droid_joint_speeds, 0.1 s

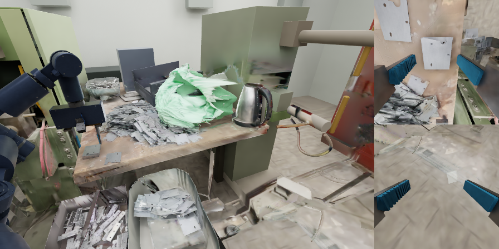R joints 123 -100 107 21 -57 -8 -142, 638 -430 -474, 74 -4 -68, -3 -100 2, 92. L joints -148 -19 121 -94 -81 119 114, 406 681 52, 0 -1 -100, -78 63 -1, 70. Torso joints 224. Base. Head 34 28. Camera 130 37 443, 73 49 -48, 55 -84 -1

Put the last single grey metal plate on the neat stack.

[0.00, 0.00, 0.00, 0.00, 0.00, 0.00, 0.00, 0.01, -0.12, -0.18, 0.18, -0.16, 0.02, 0.01, -0.45, 0.25, 0.000, 0.000, 0.000, 0.01, 0.00, 0.00]
